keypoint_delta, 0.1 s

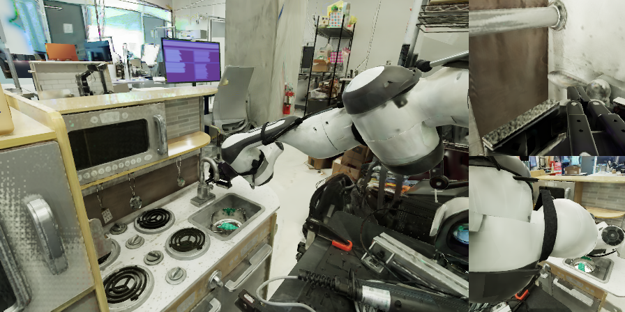R -86 459 867, -68 63 38, 51 77 -37, 0. Camera 529, 1 37 93, 100 -3 0

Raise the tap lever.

R505510496502503499498496502
